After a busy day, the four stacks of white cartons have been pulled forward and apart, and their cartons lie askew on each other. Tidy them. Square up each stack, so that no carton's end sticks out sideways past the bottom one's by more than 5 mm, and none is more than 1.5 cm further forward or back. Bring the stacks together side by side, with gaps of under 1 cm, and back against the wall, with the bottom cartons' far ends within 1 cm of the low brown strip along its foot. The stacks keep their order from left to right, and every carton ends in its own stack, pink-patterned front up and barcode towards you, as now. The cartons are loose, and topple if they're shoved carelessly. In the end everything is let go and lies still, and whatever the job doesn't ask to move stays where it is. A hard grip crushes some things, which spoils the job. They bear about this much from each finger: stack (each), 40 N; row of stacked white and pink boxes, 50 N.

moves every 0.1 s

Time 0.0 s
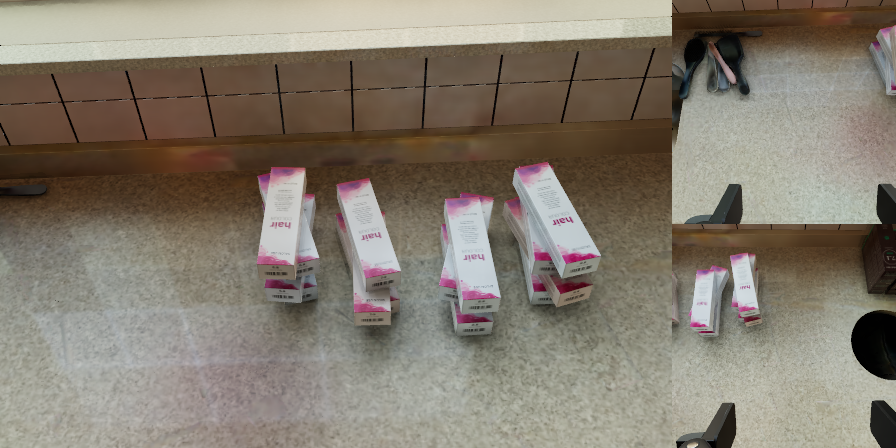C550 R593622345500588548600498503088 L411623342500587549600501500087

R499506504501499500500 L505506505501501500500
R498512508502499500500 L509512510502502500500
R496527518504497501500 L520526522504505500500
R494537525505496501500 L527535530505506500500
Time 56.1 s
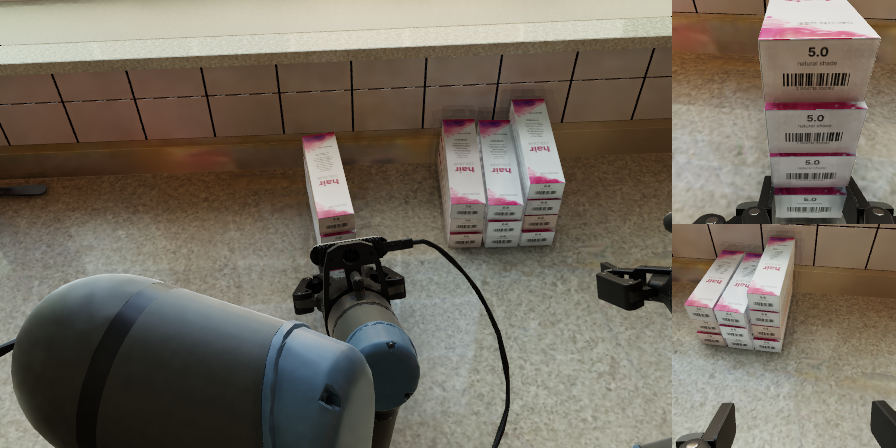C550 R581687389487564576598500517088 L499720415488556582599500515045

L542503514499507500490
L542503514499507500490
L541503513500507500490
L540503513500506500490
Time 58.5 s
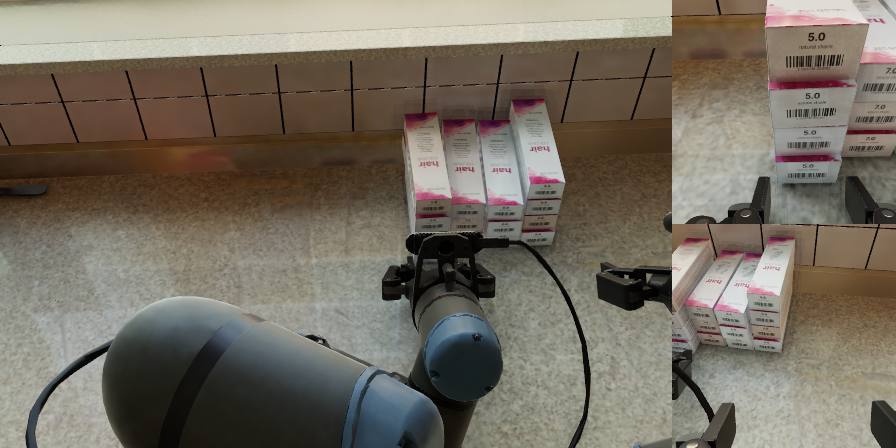C550 R581687389487564576598500517088 L528723418500556583600500500045

L500500500500500500473
L501500500500500500488
hold
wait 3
L500492499502500500500
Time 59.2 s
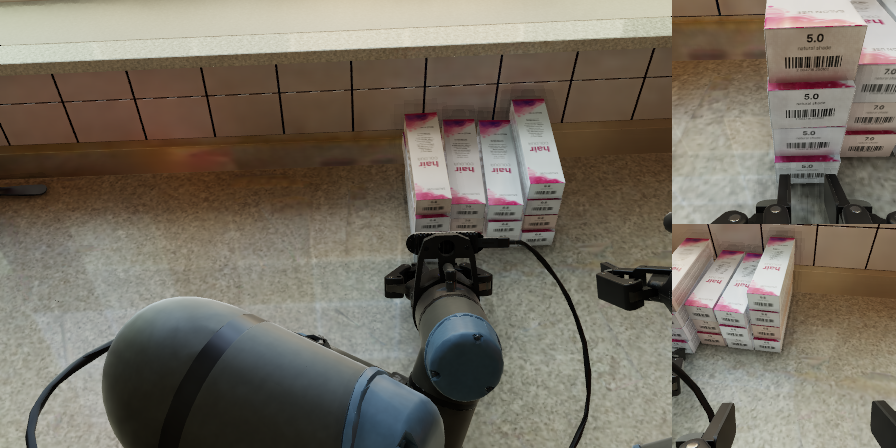C550 R581687389487564576598500517088 L528722418500556583600500500025

L500483498503499500500
L500468496506498500540
L500460494508497501540
L500462494508497501538
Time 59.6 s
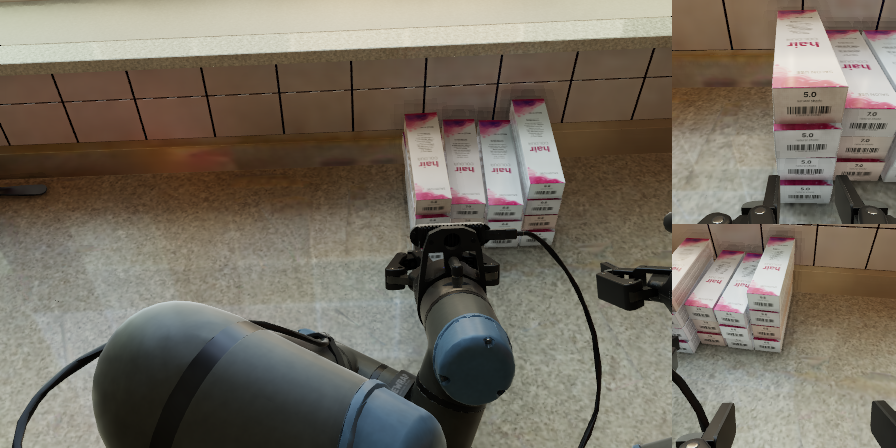C550 R581687389487564576598500517088 L528711417497549587600501503046

L500469495506497501525
L500483498503498500513
L500492499
hold
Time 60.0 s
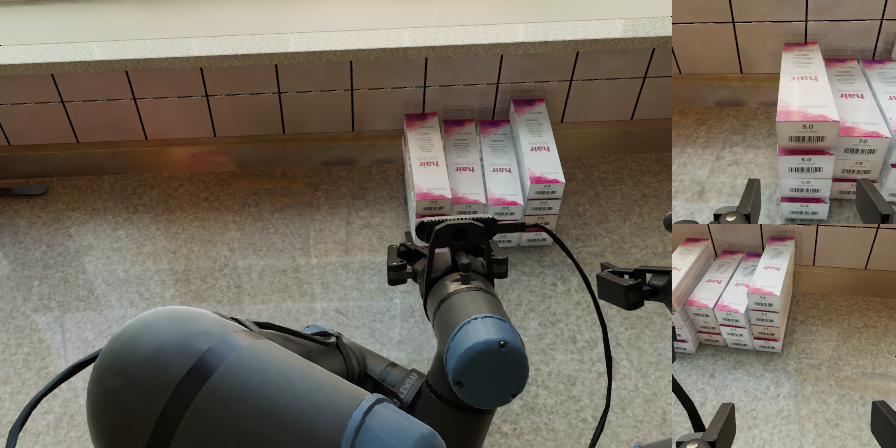C550 R581687389487564576598500517088 L528705416495546589600501505065

hold
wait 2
L500502504500500500488
L500504508500500500488
L500507516500500500490
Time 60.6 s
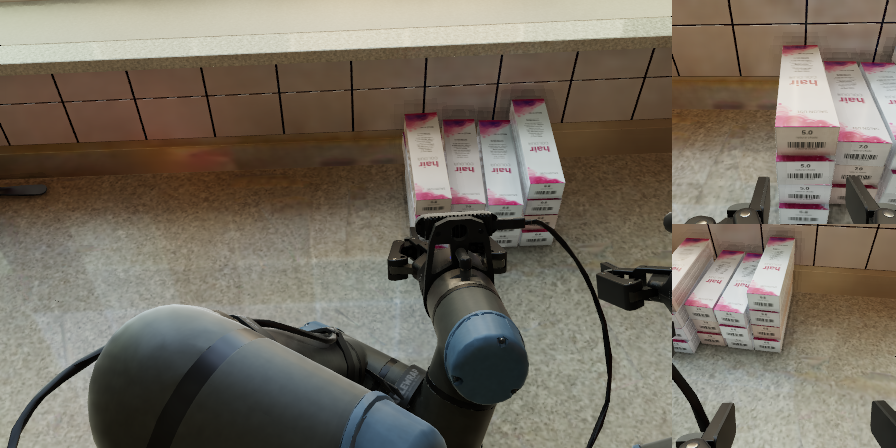C550 R581687389487564576598500517088 L528705417495545589600501505053

L499510520
L498508521
L498506519
L499504512
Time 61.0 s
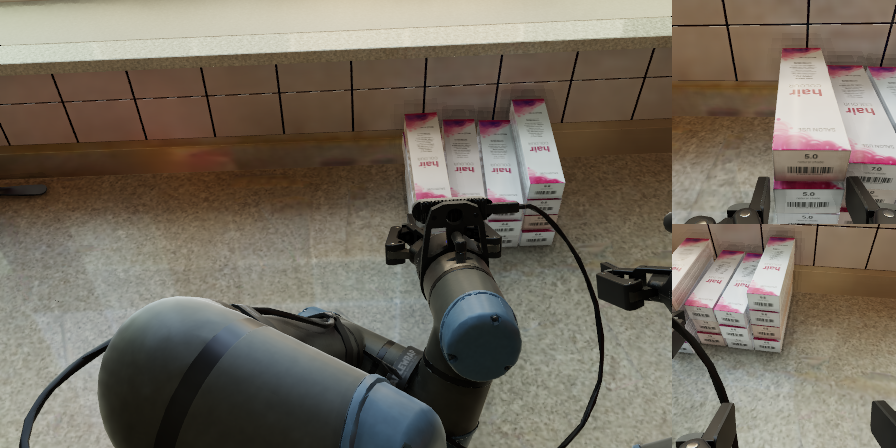C550 R581687389487564576598500517088 L528707424495545589600501505053

L499503507
L499503502500501500484
L499503501500501500484
L500503500500500500486
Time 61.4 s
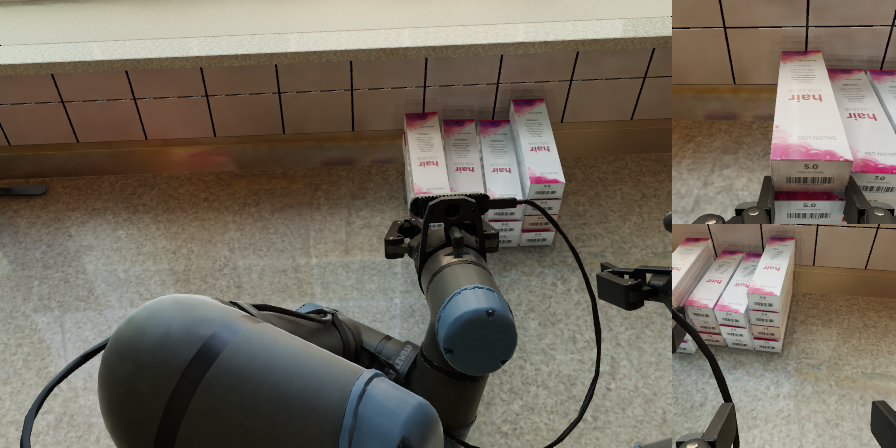C550 R581687389487564576598500517088 L528707426496545589600500504046

L500503499499500500492
L500501500499500500492
L500499500499500500492
L500496500
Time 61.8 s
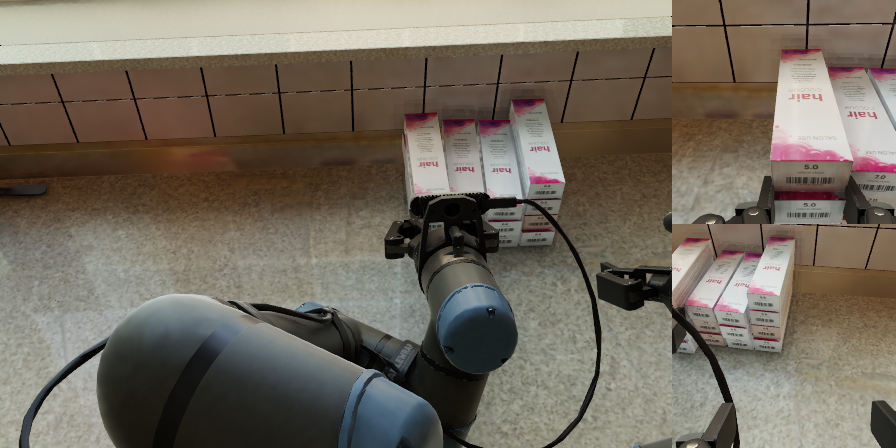C550 R581687389487564575598500517088 L528707426496546589600500505046

L500494500
L500495500501501500490
L501496500501502500490
L501499500
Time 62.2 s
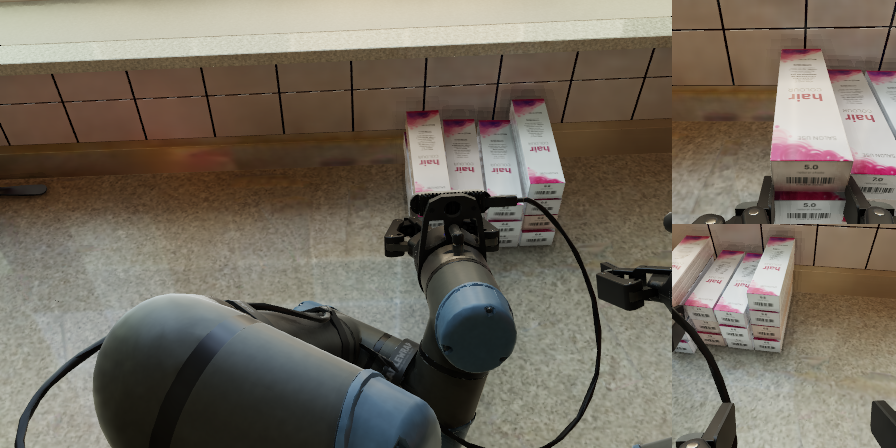C550 R581687389487564575598500517088 L528706426497546589600501504046

L500501500
L500503500
L500506500
L500505500500500500514
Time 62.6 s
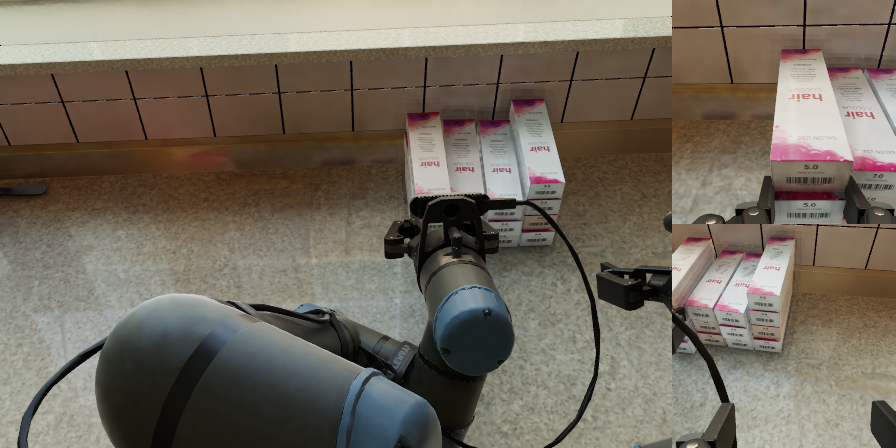C550 R581687389487564575598500517088 L528707426497545589600500503046

L500503500500500500507
L500501495500501500507
L500500491
L500502484499500500500
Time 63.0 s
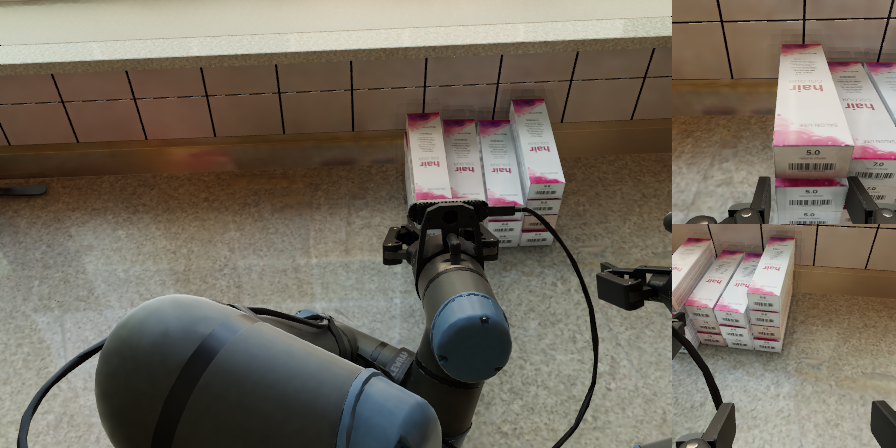C550 R581687389487564575598500517088 L528708424498546589600501502052

L501504481498500500500
L501518483495500500500
L501530488493501500500
L501536494492501499473
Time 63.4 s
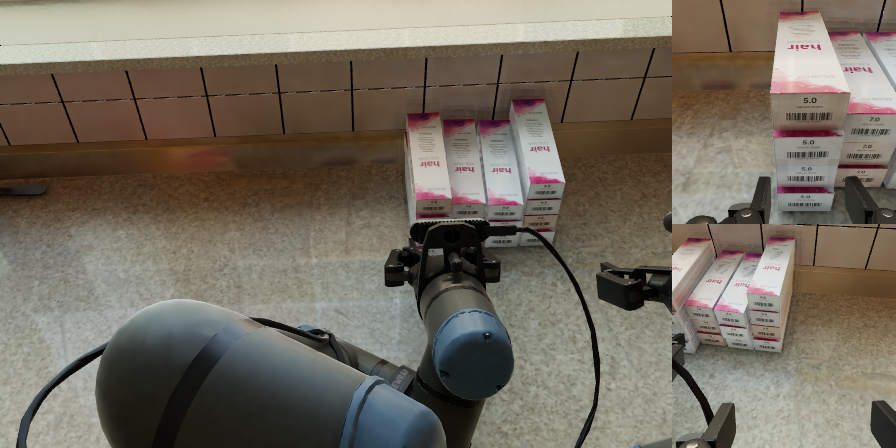C550 R581687389487564575598500517088 L528713419498550586600501502052

L500536496492500499473
L500522499495500500475
L500511500498500500491
hold
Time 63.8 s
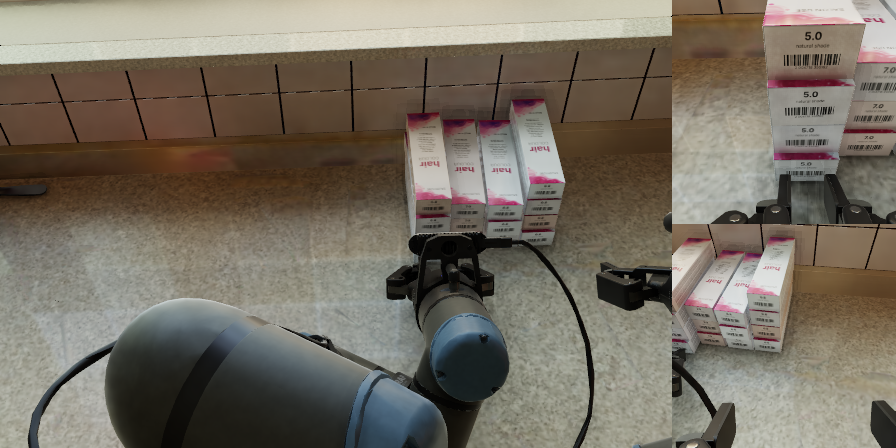C550 R581687389487564575598500517088 L528723418499556583600501501025

hold
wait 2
L500499502
L500498503
L500498506
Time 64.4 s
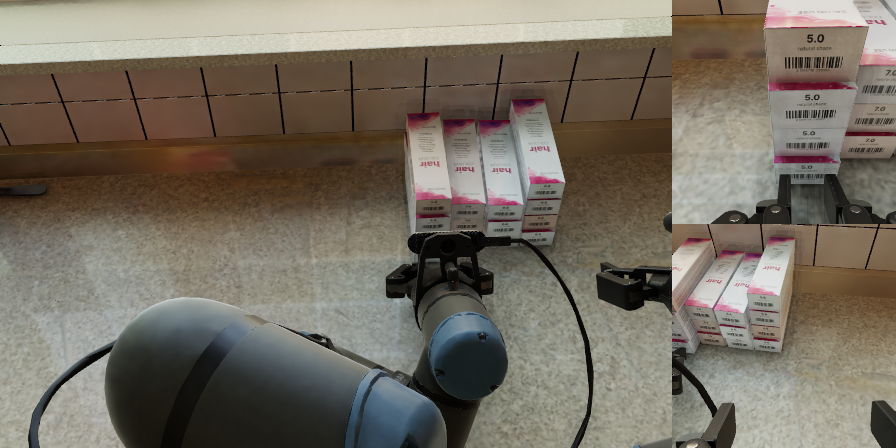C550 R581687389487564575598500517088 L528723418499556583600500502025

L500499508
L500499511
L500500511
L499500511
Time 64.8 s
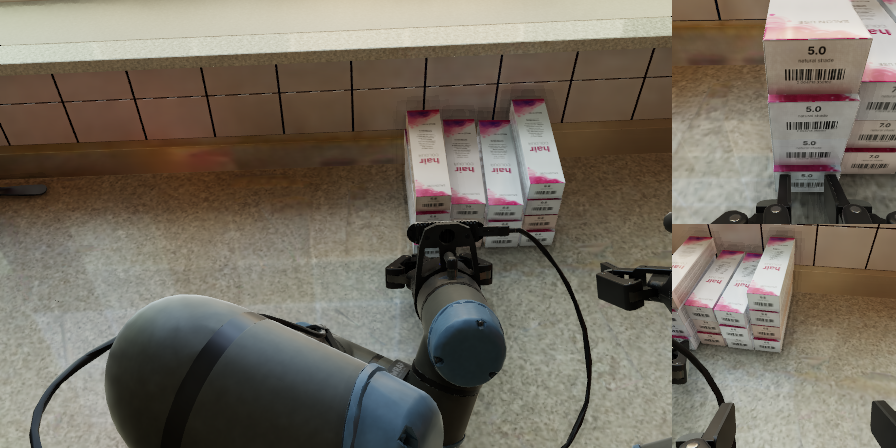C550 R581687389487564575598500517088 L528722422499556583600500502025

L499501510
L500500509
L500500507
L500500504
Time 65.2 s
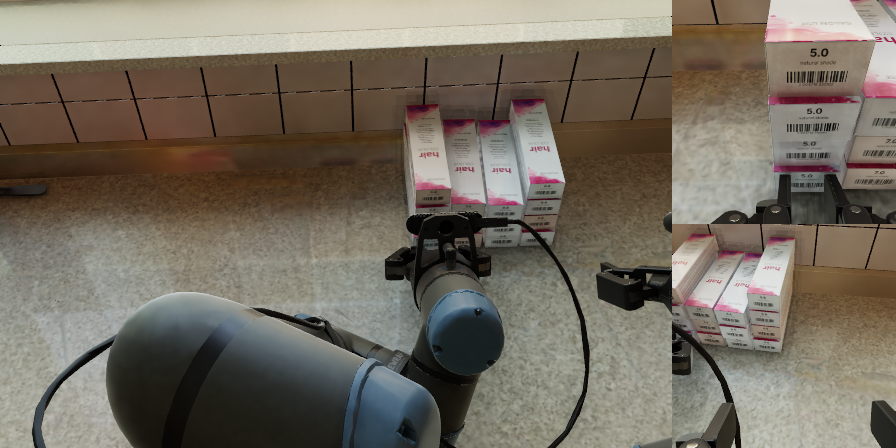C550 R581687389487564575598500517088 L528722425499556583600500502025

L500501502
L500500492
L500499484
L498493467500501500500
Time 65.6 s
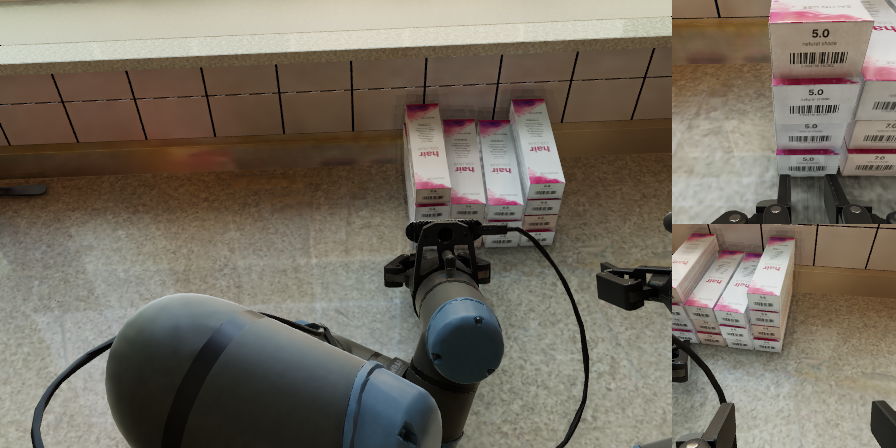C550 R581687389487564575598500517088 L528723421499557582600500501025

L497486458
L489474450499505500500
L483465451498507500500
L474454460497510500540
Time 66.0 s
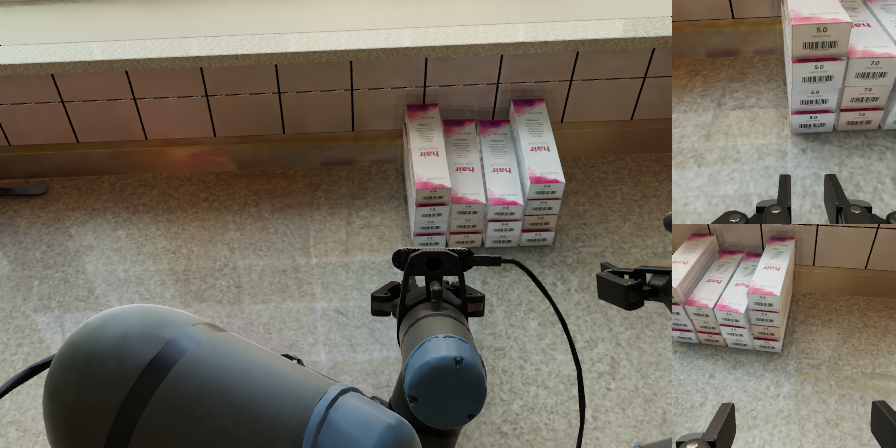C550 R581687389487564575598500517088 L523714404504558581600501495026

L471450470496510500540
L468448478496510500540
L468449480496510500540
L471455483497509501535
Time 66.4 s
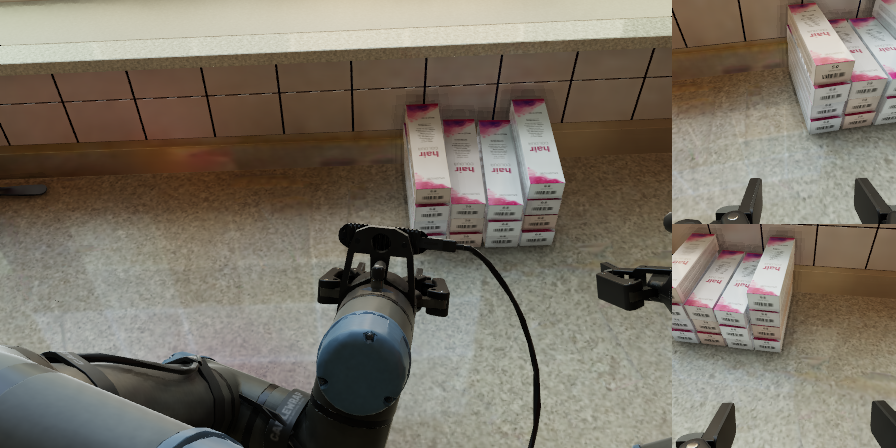C550 R581687389487564575598500517088 L511696395514562577598500482069

L475461486497509501524
L485475491498506501512
L491484494499503500500
L497494497
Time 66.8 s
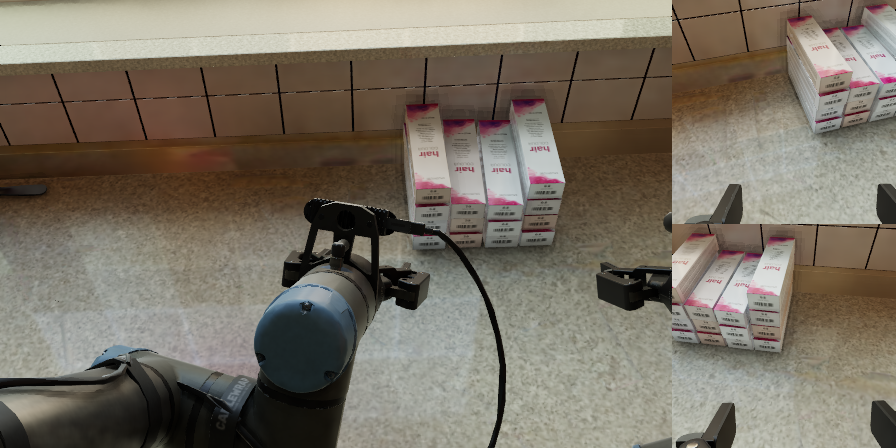C550 R581687389487564575598500517088 L506688392518565574597500476087

L498497499
hold
hold
hold
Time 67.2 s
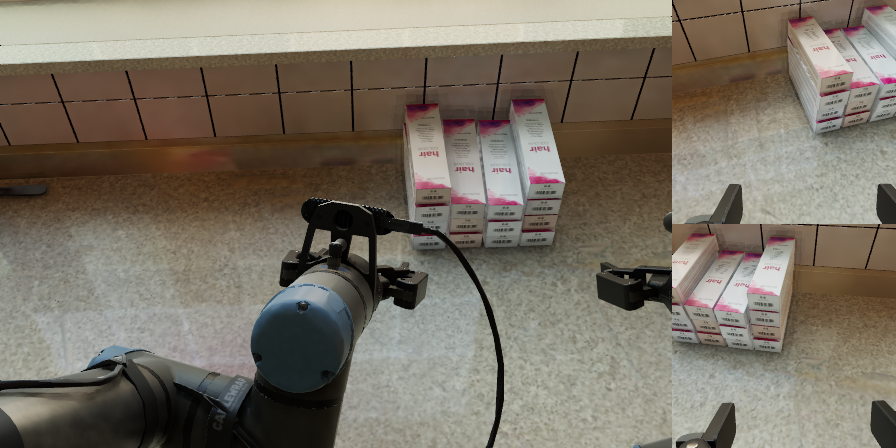C550 R581687389487564575598500517088 L506687392518565574597500476087

hold
hold
hold
hold
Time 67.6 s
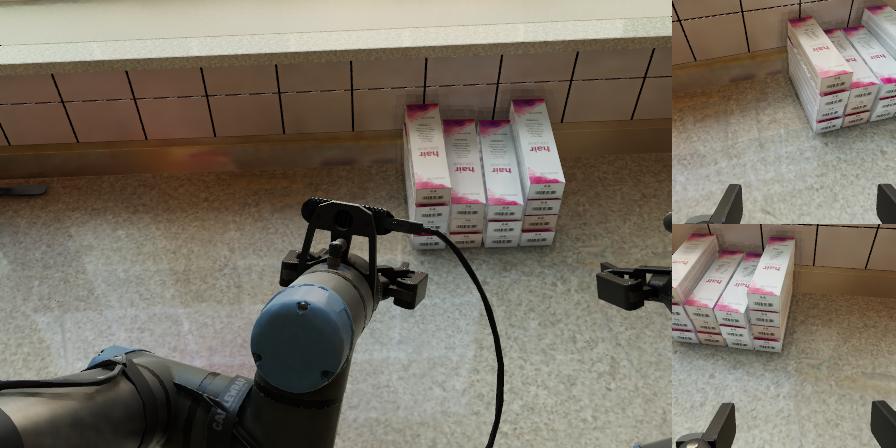C550 R581687389487564575598500517088 L506687392518565574597500476087

hold
hold
hold
hold
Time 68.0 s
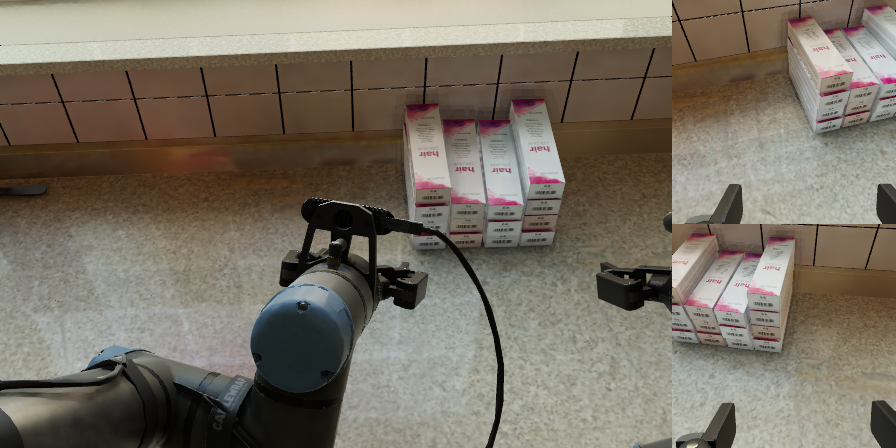C550 R581687389487564575598500517088 L506687392518564574597500476087

done
